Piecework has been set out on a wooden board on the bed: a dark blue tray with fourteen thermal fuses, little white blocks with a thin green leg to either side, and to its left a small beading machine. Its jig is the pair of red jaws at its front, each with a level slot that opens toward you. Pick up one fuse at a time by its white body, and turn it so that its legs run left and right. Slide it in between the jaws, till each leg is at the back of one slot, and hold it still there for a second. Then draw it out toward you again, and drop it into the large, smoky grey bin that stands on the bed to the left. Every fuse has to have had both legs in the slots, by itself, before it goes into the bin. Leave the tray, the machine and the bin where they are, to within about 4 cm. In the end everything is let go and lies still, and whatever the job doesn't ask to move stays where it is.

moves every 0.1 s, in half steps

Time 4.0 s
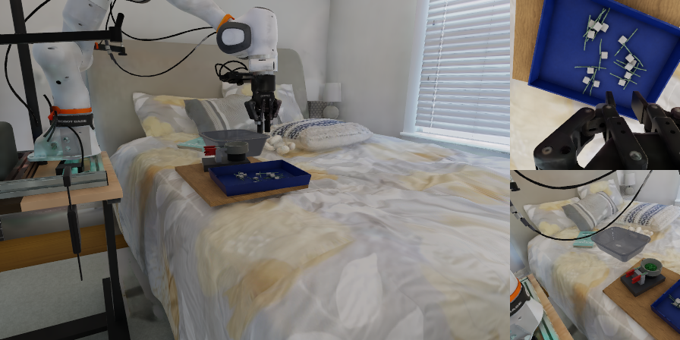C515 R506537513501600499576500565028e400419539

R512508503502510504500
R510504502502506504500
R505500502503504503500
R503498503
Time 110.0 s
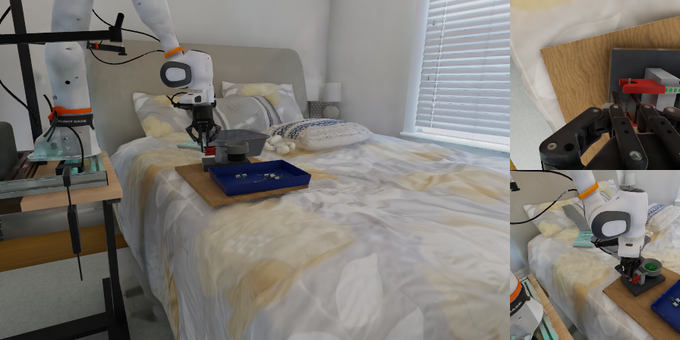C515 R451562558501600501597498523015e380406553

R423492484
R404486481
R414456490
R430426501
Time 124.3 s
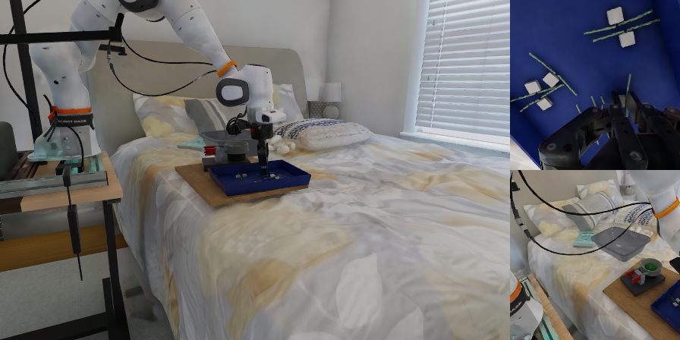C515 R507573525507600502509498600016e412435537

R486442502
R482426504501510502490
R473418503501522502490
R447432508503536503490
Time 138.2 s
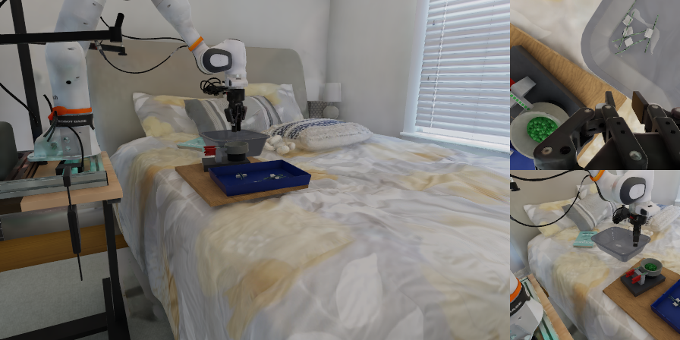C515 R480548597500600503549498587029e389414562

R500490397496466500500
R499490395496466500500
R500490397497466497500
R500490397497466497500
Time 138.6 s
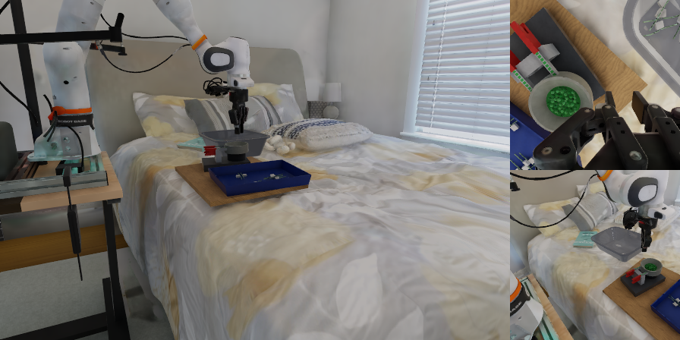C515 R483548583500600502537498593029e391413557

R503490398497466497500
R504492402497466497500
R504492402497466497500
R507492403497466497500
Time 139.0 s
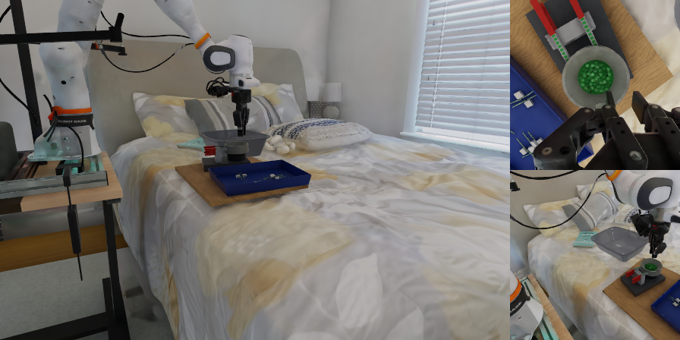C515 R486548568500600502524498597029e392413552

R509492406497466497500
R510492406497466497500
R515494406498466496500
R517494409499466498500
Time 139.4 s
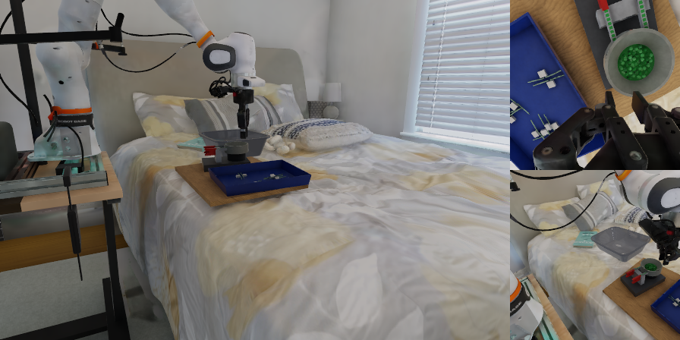C515 R489547554500600502510498599029e393413547

R518500409499466498500
R520508412497466499500
R520514417498466501500
R521522419498466501500
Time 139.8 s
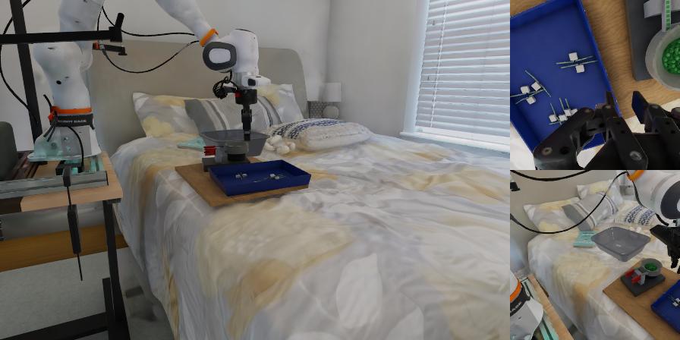C515 R493548540502600502496498600029e395414542

R522528418498466501500
R522530418499468503500
R522534418501468502500
R522534418500466500500
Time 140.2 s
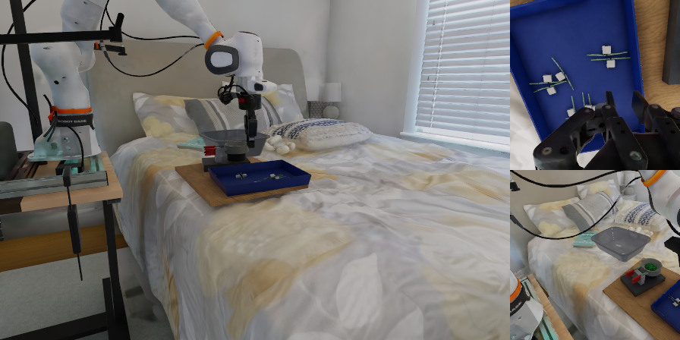C515 R496551526502600502483498599029e399418537

R523534420500468500500
R523536420500468500500
R526536421500466500500
R527536422500466500500
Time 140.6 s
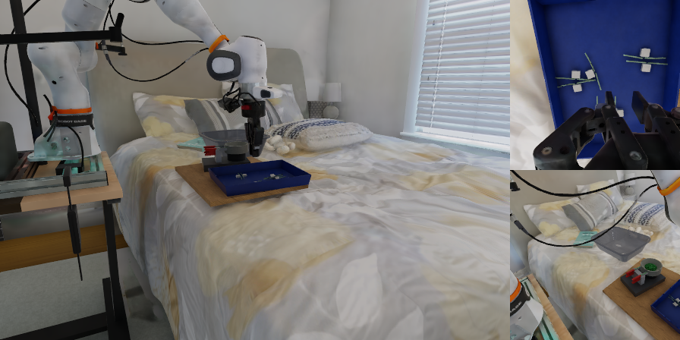C515 R499556513502600502470498595029e403423531

R527538429500468500500
R528536439499472503500
R525534452499476503500
R519524474499482503500
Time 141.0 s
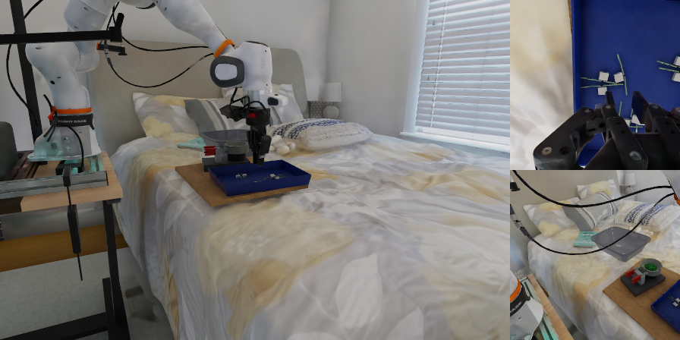C515 R503561503502600503460498592029e406428526

R519524489498484501500
R519522498498486501500
R518522501498486501500
R515522500496488502500
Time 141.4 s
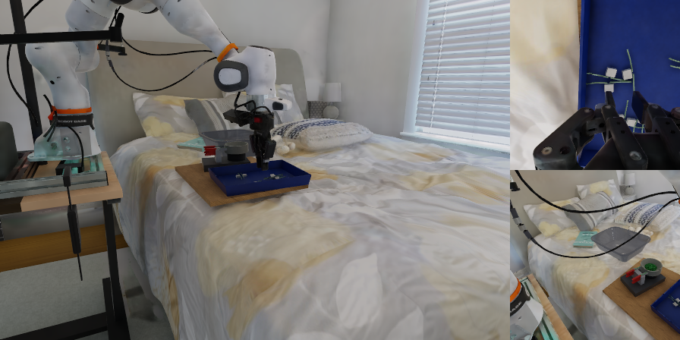C515 R505564503502600504457498590029e409432525

R514520498496488502500
R512518497496490502500
R507512497497490503500
R503508497497492503500
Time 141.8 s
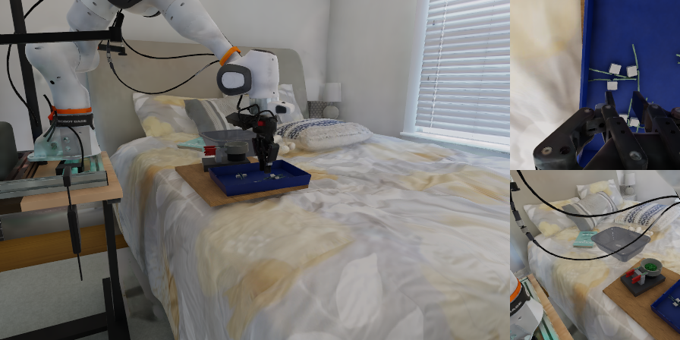C515 R507566503502600504456498590029e410435525

R498504496496492502500
R497504497496492502500
R498506496496492502500
R501510497496492502500
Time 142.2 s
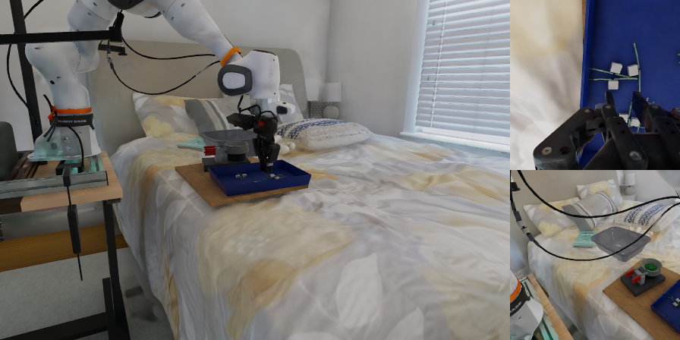C515 R508566503502600504455498589029e411435525

R501512497496494502500
R504512498496494502500
R501508497496494502500
R501506497496494502500
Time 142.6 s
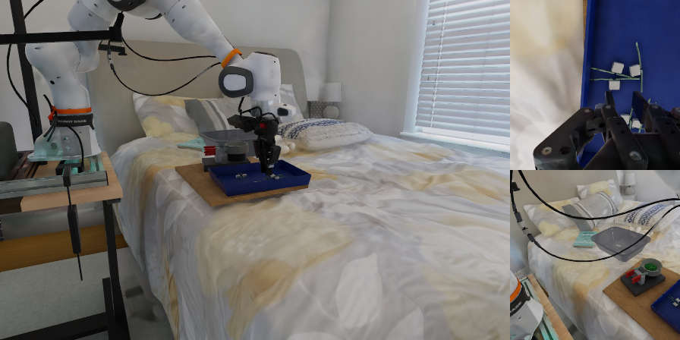C515 R508567503502600504455498589029e411436525

R499502498496494502500
R499502498496494502500
R497502499496494502500
hold
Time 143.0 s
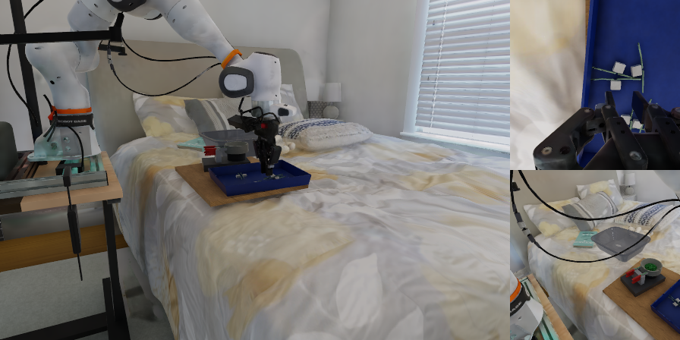C515 R508567502502600503454498589029e411437525

hold
hold
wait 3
R502508499
R505516498
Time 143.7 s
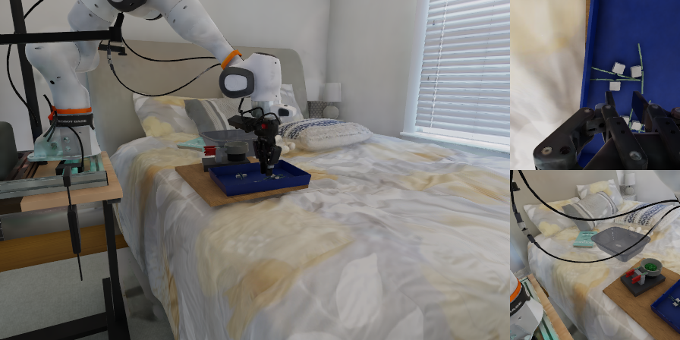C515 R508568503501600502452498588029e412437525

R505526498
R505530498
R505528498
R507520497
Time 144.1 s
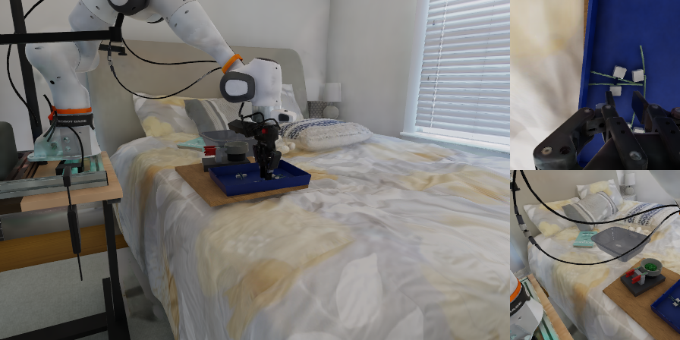C515 R508572503500600503452498588029e413439524

R509516496
R509516496
R509516496
R509516496
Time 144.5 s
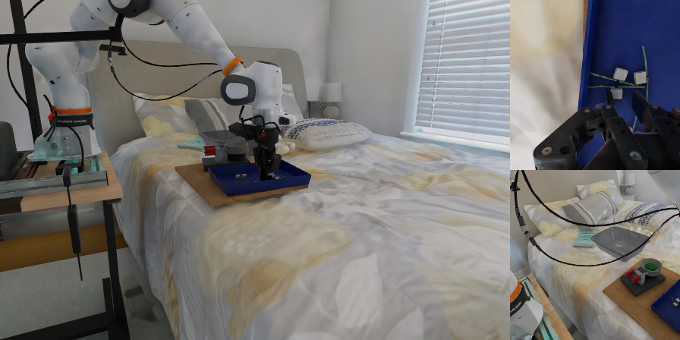C515 R508574503499600503452497588029e414441524

R509516496
R509512496
R509508496
R511504495
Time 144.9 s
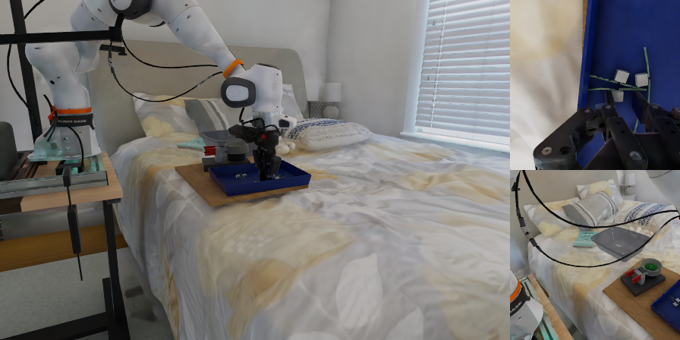C515 R508575503499600503452497588029e414442524

R511502495
R507502497
R504502498
hold
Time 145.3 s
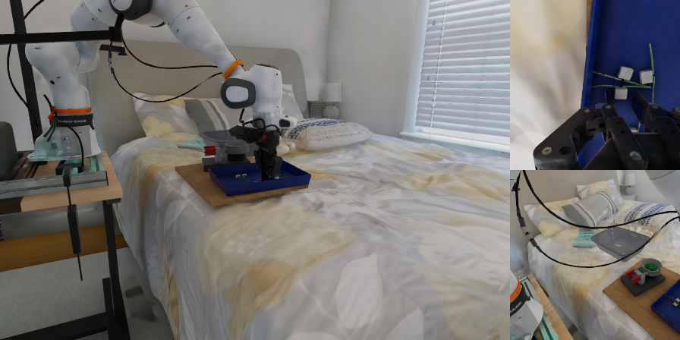C515 R509576502501600502452499588029e414442524

hold
hold
hold
R498498501500500500471
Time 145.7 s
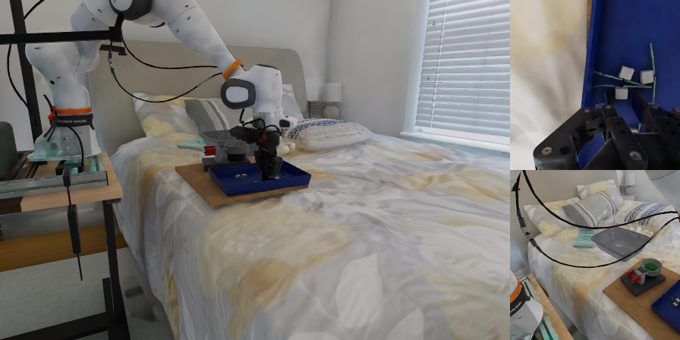C515 R509576502501600502452499588027e414442524

R498498501500500500471
R498498501500500500475
R497498499500500500486
R497498499500500500488
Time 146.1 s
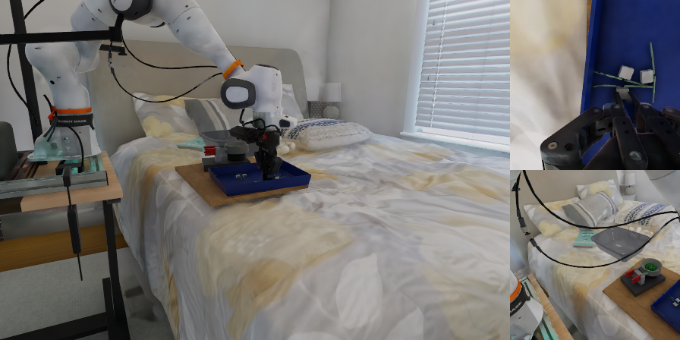C515 R509576502501600502452499588013e414442524

R497498499500500500488
R493486503500500500488
R487474510
R499472512
R511472515
R515488513
R518506512
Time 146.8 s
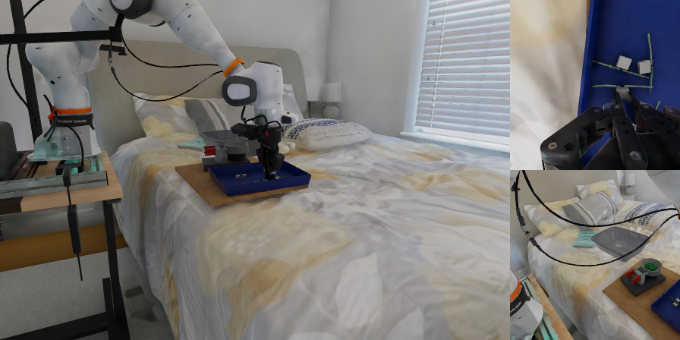C515 R511573504503600502451500587013e414441525

R512510508
R508510503502504504490
R504508500502504504514
R504504500502504504512
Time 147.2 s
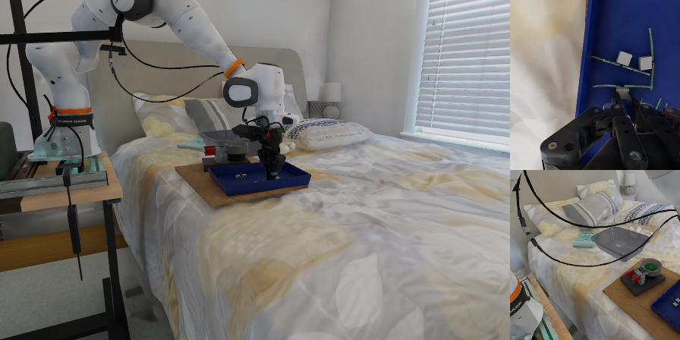C515 R512574505503600502451500587018e415443525

R504502500502504504512
R503502501502504504500
hold
hold
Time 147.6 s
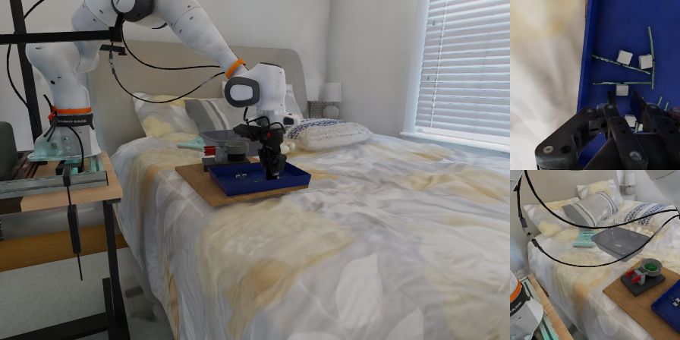C515 R513574505502600502452499588025e415443525

hold
hold
hold
hold
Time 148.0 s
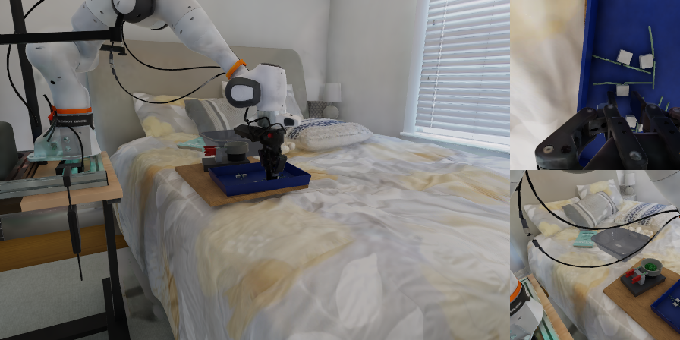C515 R513575505501600502452499588025e415444525

hold
R490486502
R482474504
R482458504
R482444504
R478432505
R476428506
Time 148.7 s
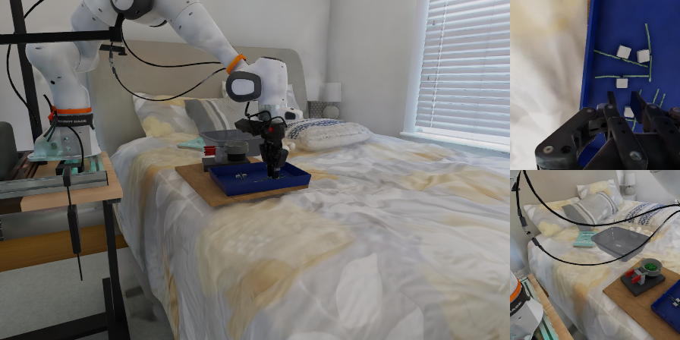C515 R514569505502600502452499588025e414441526

R474444505502546504500
R474462505502592504500
R475480507502624505500
R475490509502640505500
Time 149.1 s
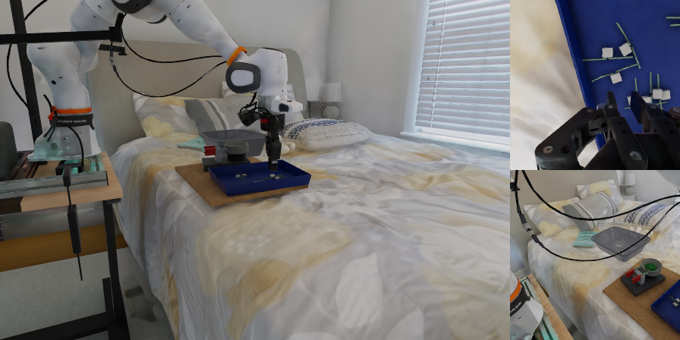C515 R513564504502600502495498600025e413438529

R478492510502646505500
R479494507502650504500
R476498500502620504500
R471504493502590504500
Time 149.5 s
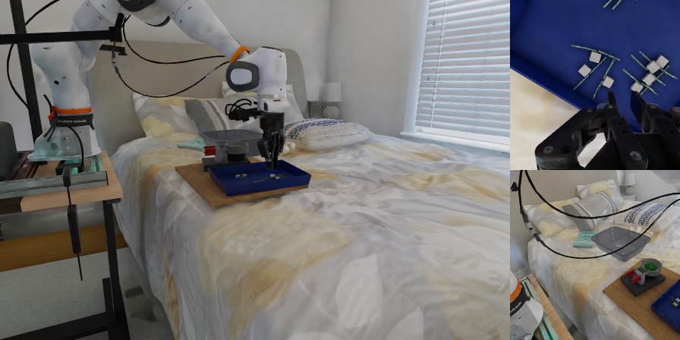C515 R513564505502600502560497580025e414438535

R466510489503568503500
R465512485503558501500
R470510487501540502500
R480512494500536500500
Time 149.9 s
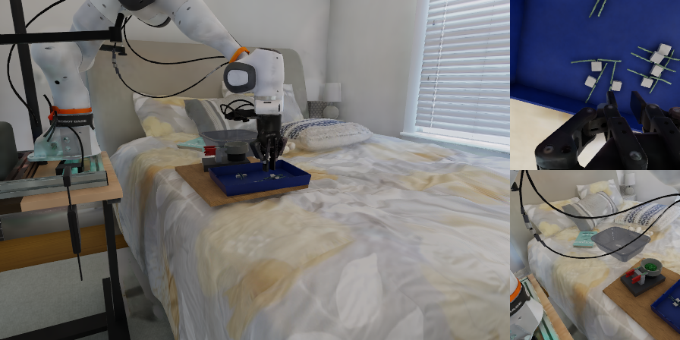C515 R510565503501600502580498560025e414437536

R490514502500536500500
R494514505500532500500
R493514503500520500500
R494512501500510500500
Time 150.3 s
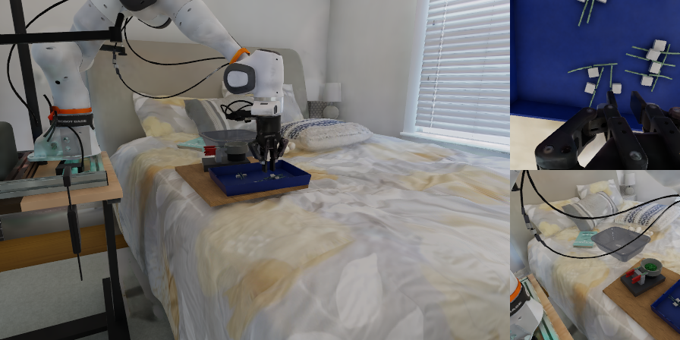C515 R510566504501600503587498549025e414438537

R494508496
R493506494
R498510495
R501514497
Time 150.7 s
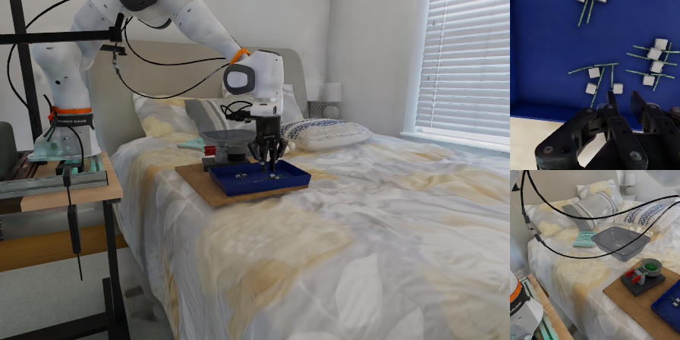C515 R509566504501600503588498548025e414438537

R502514499
R504512500
R506508499
R509506500
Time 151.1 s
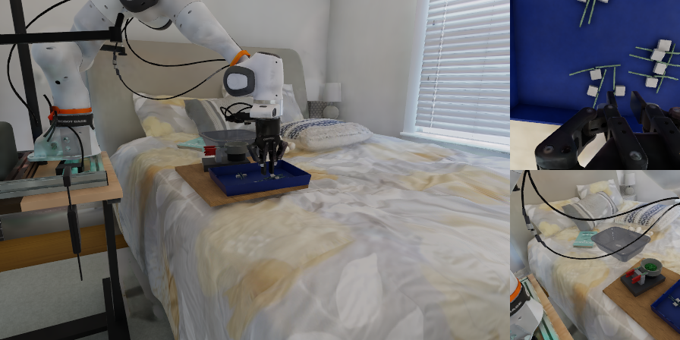C515 R509567504500600503588499548025e414439537

R506504499
R506504499
R506504499
R506504499
R504504500
R504502500
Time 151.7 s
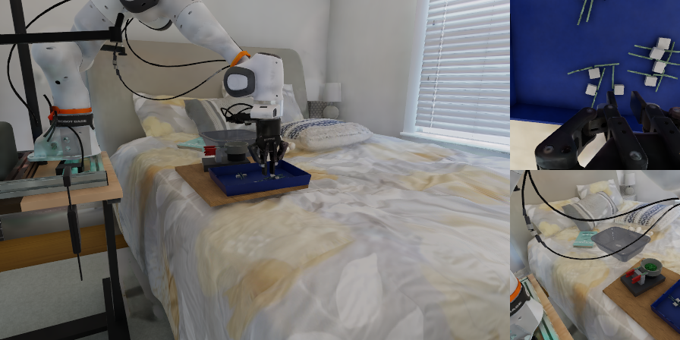C515 R510568503501600502588498548025e415439537

hold
hold
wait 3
R501504502500500500507
R501506502500502500507
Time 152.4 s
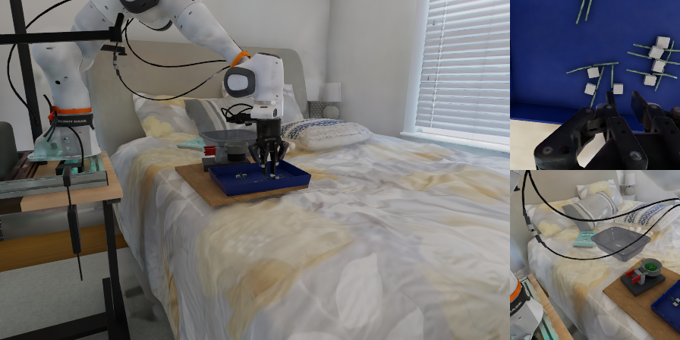C515 R510568503501600502588498548030e415440537

R501506502500502500505
R501506502
R500502500
hold
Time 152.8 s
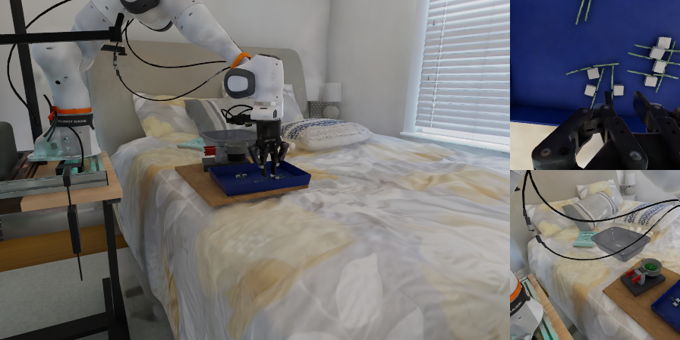C515 R510569503501600502588498547032e415440538

hold
R503510501
R503518501
R502518499
R502522499
R502522499
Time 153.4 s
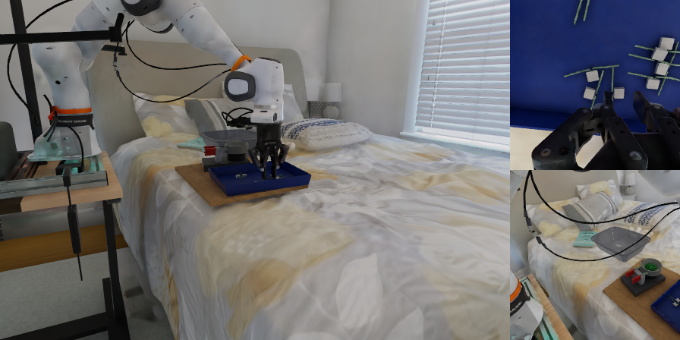C515 R510571504501600502588498547032e416442538

R502520499
R502516499
R501516497
R501516497
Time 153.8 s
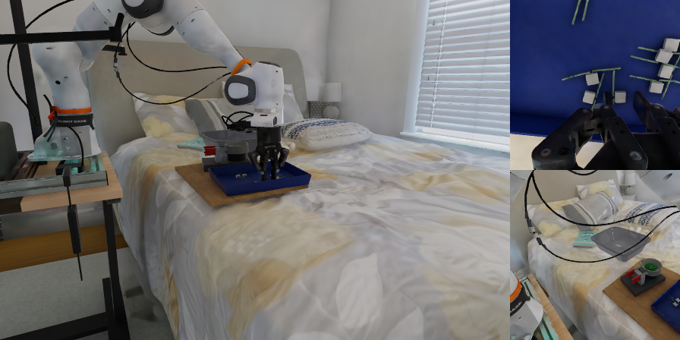C515 R510574504501600502588498547032e417443538

R501514497
R503510497
R503506497
R503502497
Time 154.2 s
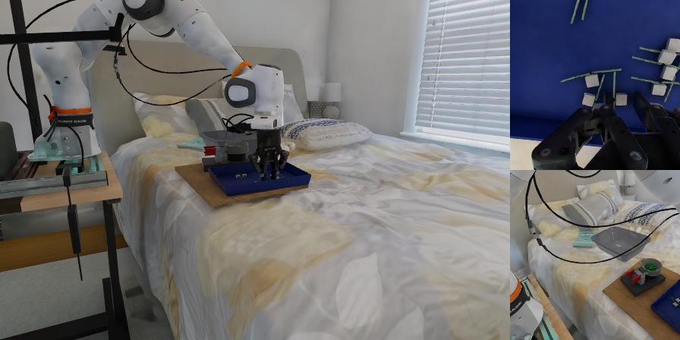C515 R510576504501600501588499547032e417444538

hold
hold
hold
hold
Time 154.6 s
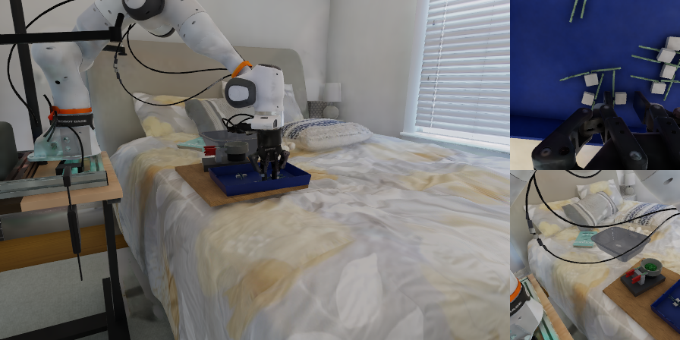C515 R511575504501600502589498546032e417445537

R499500498502498499468
R498500501502498499468
R498500501500498500472
R498498501500498500483
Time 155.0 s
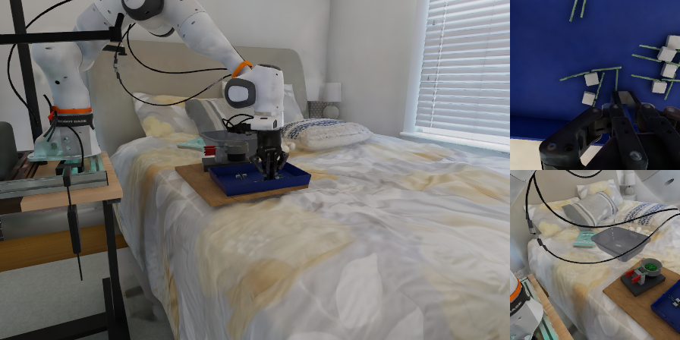C515 R511576503501600503589498546016e417445537

R498498501500498500485
R498498501500498500485
R490486502500498500485
R481474506
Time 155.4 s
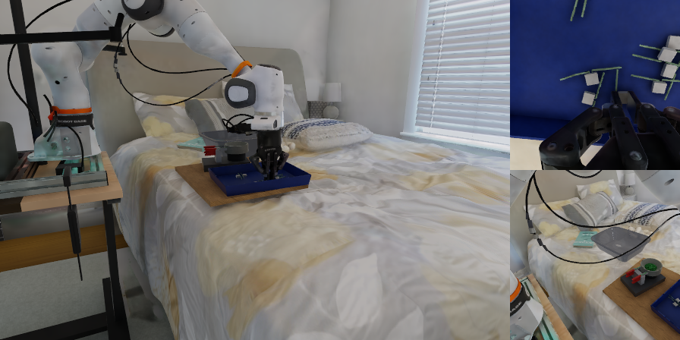C515 R511576503501600503588498547016e417444537

R481458506
R480440504
R478416505
R476396504
